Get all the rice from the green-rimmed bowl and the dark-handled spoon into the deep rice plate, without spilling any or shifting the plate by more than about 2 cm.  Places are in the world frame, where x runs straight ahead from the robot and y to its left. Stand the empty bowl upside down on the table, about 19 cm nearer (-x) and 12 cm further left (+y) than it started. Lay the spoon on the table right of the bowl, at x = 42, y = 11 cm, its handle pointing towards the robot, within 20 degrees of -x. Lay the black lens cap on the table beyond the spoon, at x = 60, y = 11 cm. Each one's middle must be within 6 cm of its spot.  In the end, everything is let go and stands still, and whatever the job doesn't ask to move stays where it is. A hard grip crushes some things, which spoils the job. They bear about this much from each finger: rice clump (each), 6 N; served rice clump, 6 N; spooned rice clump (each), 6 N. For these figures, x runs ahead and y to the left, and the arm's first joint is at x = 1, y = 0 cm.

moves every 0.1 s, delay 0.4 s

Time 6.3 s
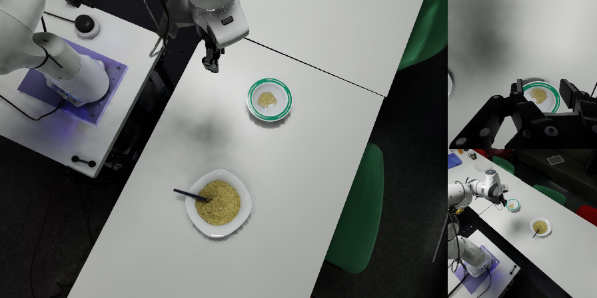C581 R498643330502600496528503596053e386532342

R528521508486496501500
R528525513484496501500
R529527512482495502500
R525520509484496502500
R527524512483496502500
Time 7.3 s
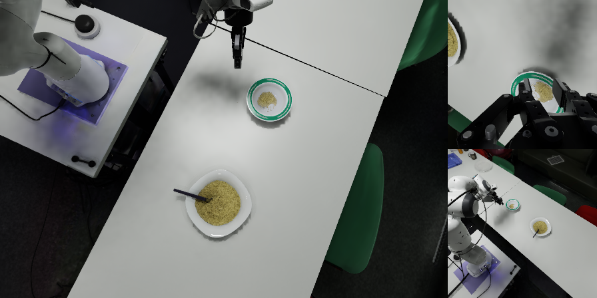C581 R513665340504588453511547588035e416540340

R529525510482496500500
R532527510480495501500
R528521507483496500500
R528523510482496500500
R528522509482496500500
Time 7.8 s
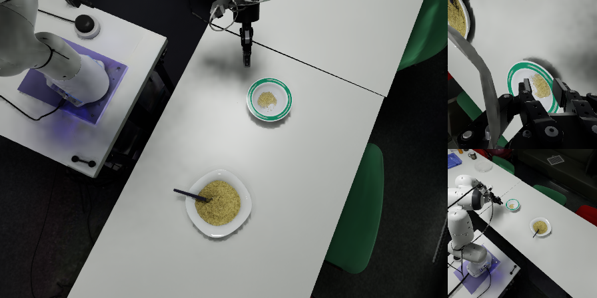C581 R521675346508575434502566575035e433552345

R527520508483496500500
R522514506487498499500
R520512505489499499500
R519508503490499499500
R518506503490498499500
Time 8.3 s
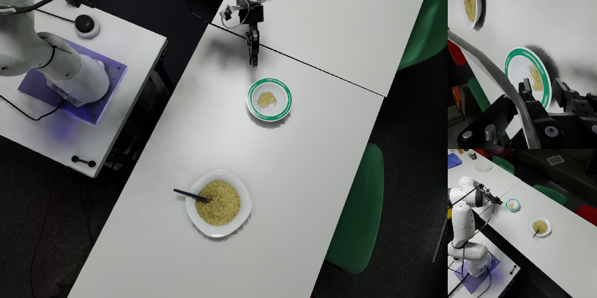C581 R528684349512560421496580560035e444565353

R516505503490498499500
R514505503491498500500
R513504503492498500500
R513503502492498500500
R513502502492498500500
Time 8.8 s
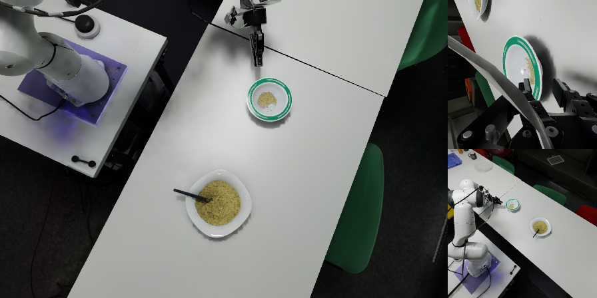C581 R533690352515550415494586550035e449576360

R511501501493499501500
R509499500495499501500
R508497500496499501500
R507495499497499500500
R506494498497500500500
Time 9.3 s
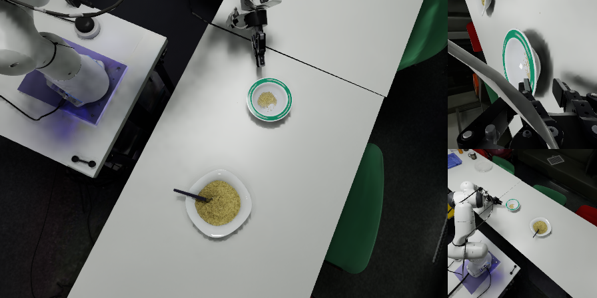C581 R535693353517545412493589544035e451582363

R506494498497500500500
R505496499
R503498500
hold
hold
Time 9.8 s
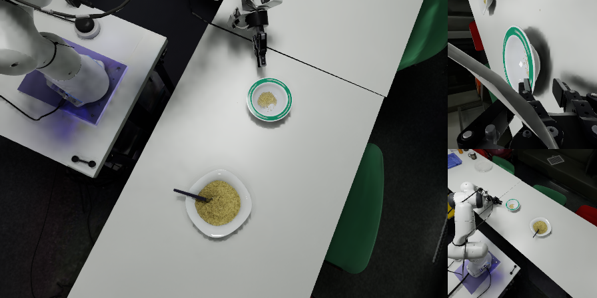C581 R537693354517542411493591542035e452584365

hold
hold
hold
hold
R500501496
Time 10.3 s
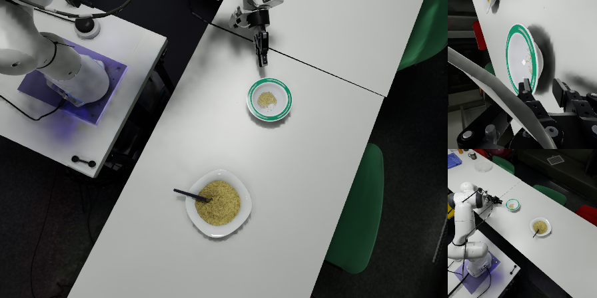C581 R538693354517541410493591540035e452585365

R501503492
R502506485499500500500
R503510479
R504513475499499500500
R505515473
R504516475501499500500
R503515478
R501512484
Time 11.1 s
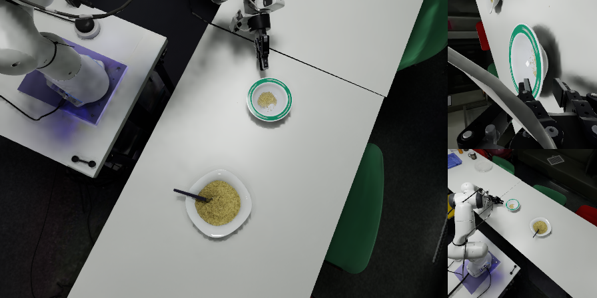C581 R538693350517539409493592538035e452586365

R500510489502500500500
R499508495
R499507498
R500506499503499499465
R500505499503499499465
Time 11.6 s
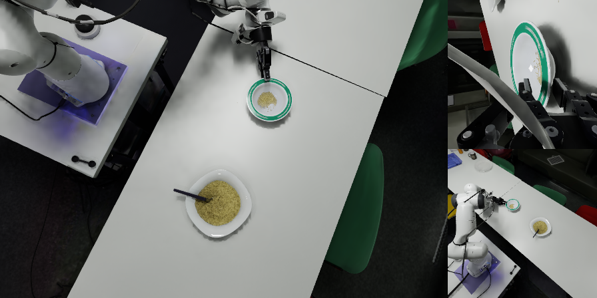C581 R540696341516536408493593535035e454588363

R500505499503499499468
R499505499503500499479
R498503498502500499489
R497503499502500500492
R497503500502500500493
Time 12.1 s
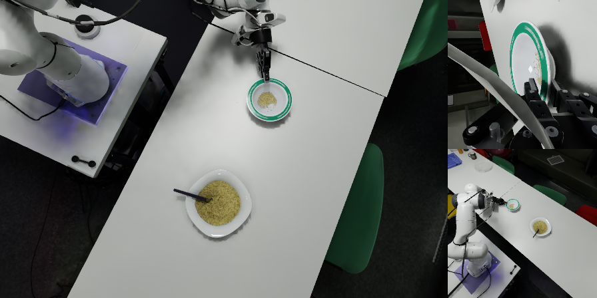C581 R541697340517535408493593535021e454589363

R497503500502500500493
R497503501
R497503501
R497504501
R497504501
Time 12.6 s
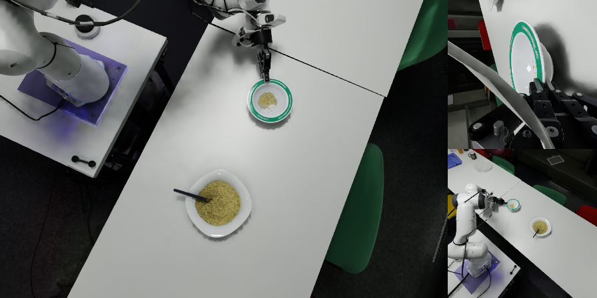C581 R541697340517536408493593535008e454589362

R497499500
R497494500501502501493
R497479498502504501493
R496464496502506501493
R495449495502508501493
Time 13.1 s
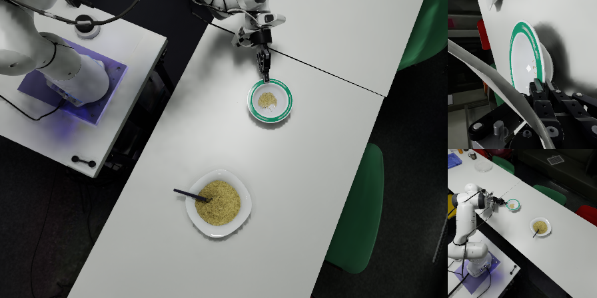C581 R541697340518537409493593536008e454587362

R494438495501509502493
R493450498500507503500
R492464499498504503500
R492478500497503503500
R492485500496502503496
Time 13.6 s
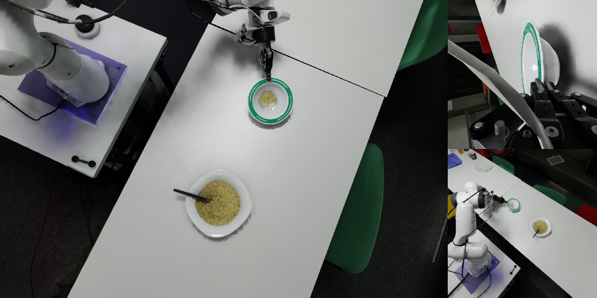C581 R541690338514540409497592540005e453583360

R493487500496502503496
R494486500496502503496
R496486500497502502496
R499489501
R501492502
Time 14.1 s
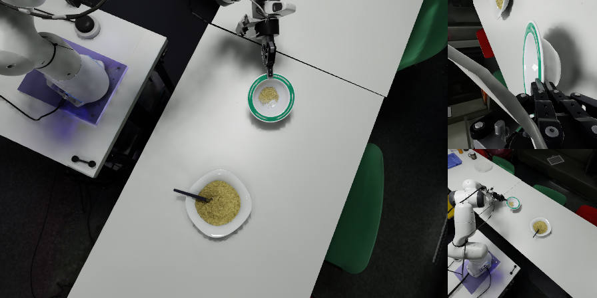C581 R541683337512542410498591542004e451578358

R502496502
R502499501
R502501500
R502502499
R502502499
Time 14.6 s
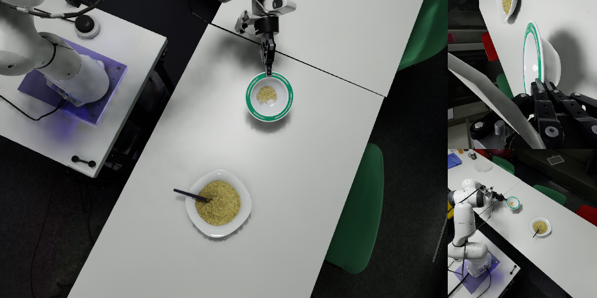C581 R539679337509540409496592540004e450577359

R502502499
R501502499
R501502500
R501503501
R501503501
R501503501
R501502500
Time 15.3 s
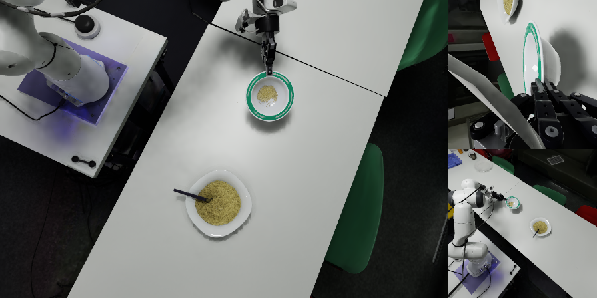C581 R539679337509539408497592539004e450577359

hold
hold
hold
hold
hold
R498499493501501500496
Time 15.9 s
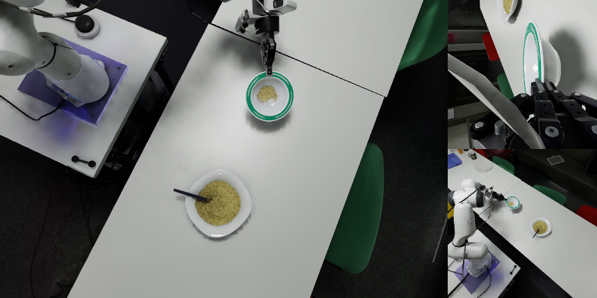C581 R540679337509539408496592539004e450577359

R496497486502503500496
R492495473505507499496
R489492462508510498496
R489490458509510498497
R487487454510510497497
R483487454510510498496
R480487454511510498497
R483490468508507498496
R483490468508507498496
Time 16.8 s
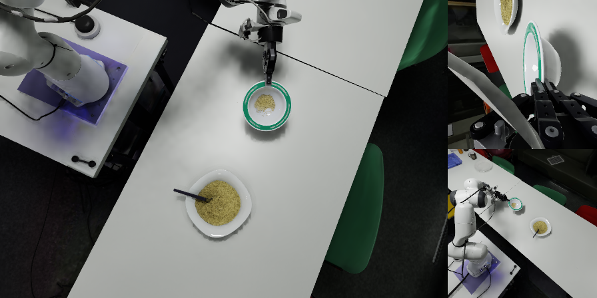C581 R538678327499543410502590543004e450575354

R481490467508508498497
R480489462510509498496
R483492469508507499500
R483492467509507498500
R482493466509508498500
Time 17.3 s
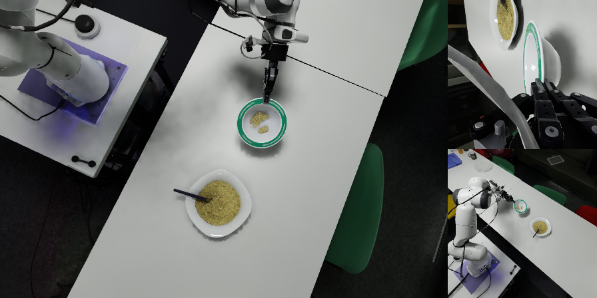C581 R535675311489551415511586550002e449570346

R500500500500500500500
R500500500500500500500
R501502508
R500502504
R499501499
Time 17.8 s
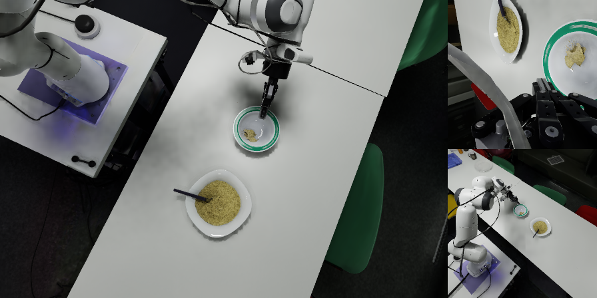C581 R531672299480558421518582555000e446566340

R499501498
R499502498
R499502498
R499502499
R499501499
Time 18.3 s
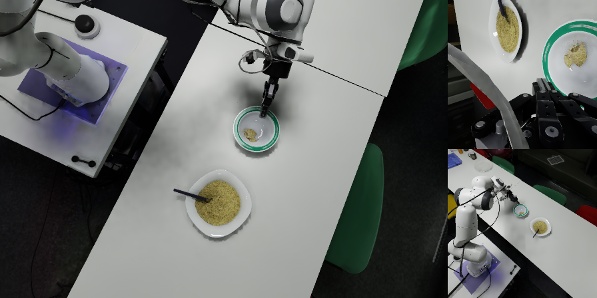C581 R532672300481558421518581555000e446566340

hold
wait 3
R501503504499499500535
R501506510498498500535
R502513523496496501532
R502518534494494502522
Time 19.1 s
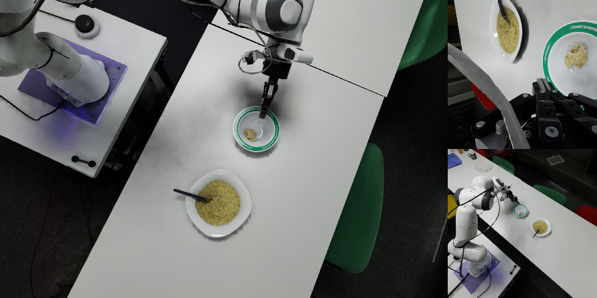C581 R531672299480558421518581555000e447566340

R503516533494494502512
R504518536494494502500
R505519537494494502500
R505517533494494502500
R505519535493494502500
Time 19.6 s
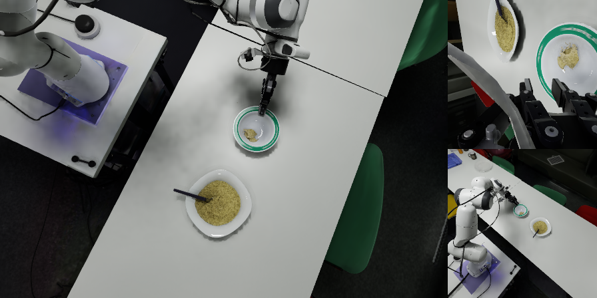C581 R531676305482555419516583553034e448568342

R505519535493494502500
R505518534494494502500
R505513524496496501500
R505510520496496501500
R505508516497497501500
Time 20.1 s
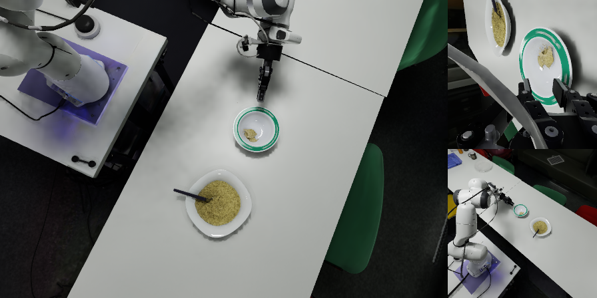C581 R532683318487549414509587548036e451575350

R504507516497497501500
R504507515497497501500
R503506514497497500500
R503505513497498500500
R502504512498498500500
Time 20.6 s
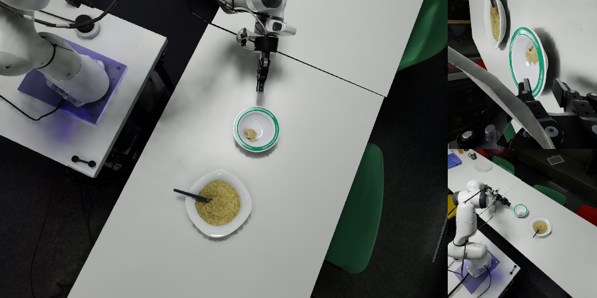C581 R533688327491544411506590544036e453581355

R503504511498498501500
R503503511498498501500
R502502509
R502501506
R502500504
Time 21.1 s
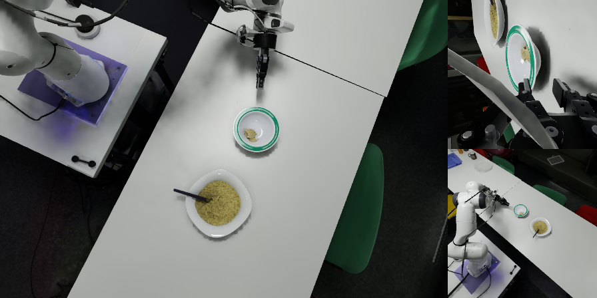C581 R533691331493542410504591542036e454584358

R502499503
R502499502
R501499502
hold
hold
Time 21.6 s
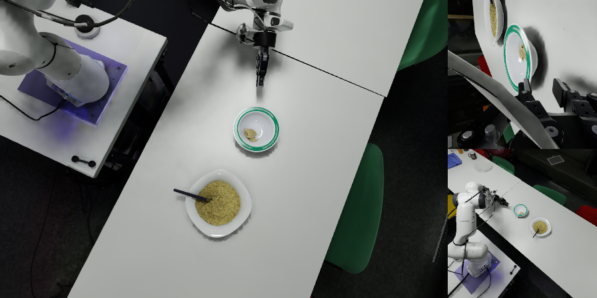C581 R534692333494541409503591541036e454586360

hold
hold
hold
hold
hold
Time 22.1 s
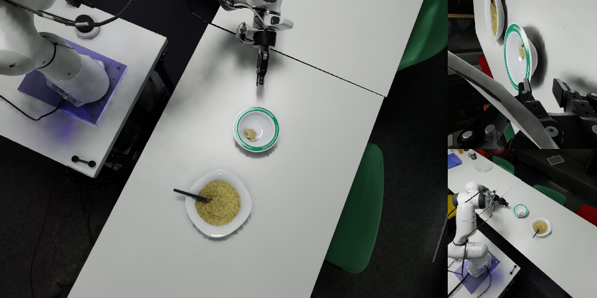C581 R534691334494541409503591540036e454586360

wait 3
R500502496
R499503491
R498506482499500500500
R498509475
R497512470
R496514468501500500500
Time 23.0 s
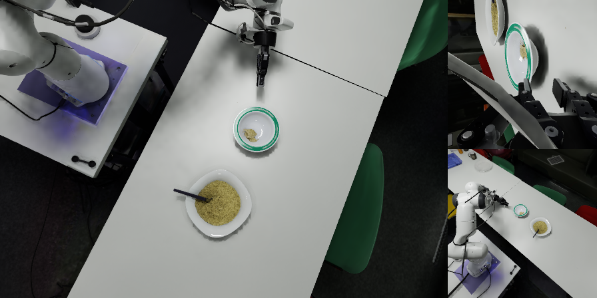C581 R534691333494540409503592540036e454587360

R495515467
R495514467501500499500
R495514470
R495513474
R495511481502500499500
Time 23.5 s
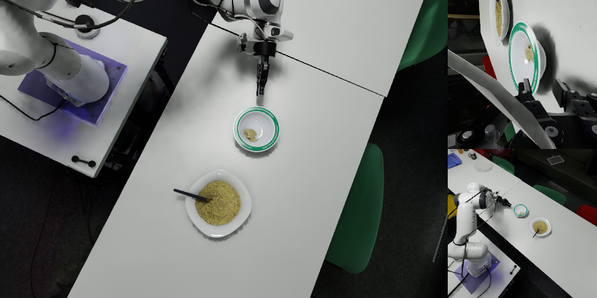C581 R534693324493537407502593537036e455588358

R495509486
R496508493
R496507497502500498500
R497506498502500498464
R497506499502500498464
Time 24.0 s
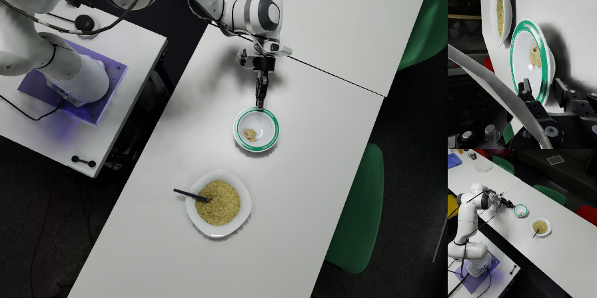C581 R533696314492535407501594535036e456588355

R497505499502500498468
R497505499502500498479
R497504498502500498489
R497504499502500498493
R497504499503500499493
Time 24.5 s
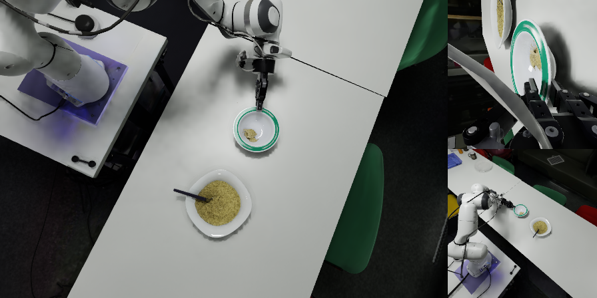C581 R533697313492535407501594535021e456589355

R497504500503500500493
R497504500503500500493
R497504500503500500493
R497504501
R498505501
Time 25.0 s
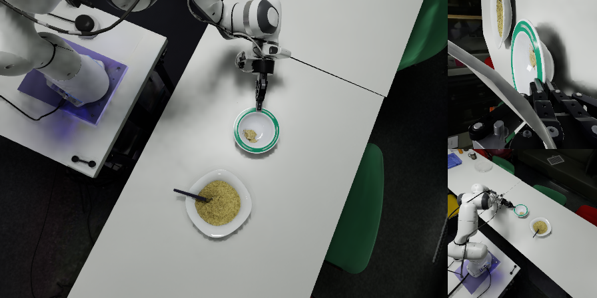C581 R533697312493535406502594535007e456588354

R497500501
R497495500502502500493
R496480499502504500493
R495466497502506500493
R494451497503508500493
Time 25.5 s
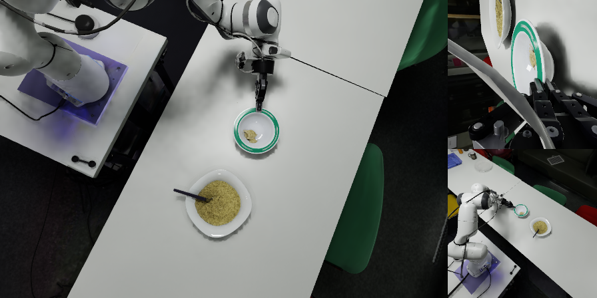C581 R533697312493536407502593536007e456587354

R492440497503509501495
R491451501502507503500
R490465502500505503500
R489479503499503504500
R489488503498502504497
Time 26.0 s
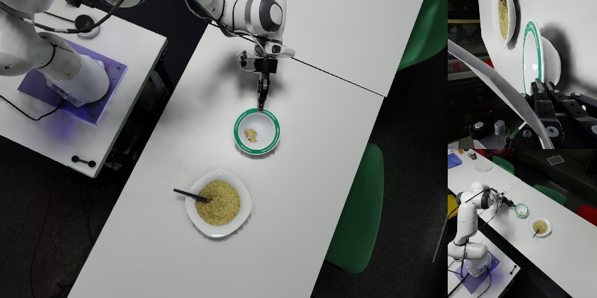C581 R533690310491538408507592538004e454583352

R491490503498502504497
R493489503498502504497
R495488503498502503497
R498490502
R501493502
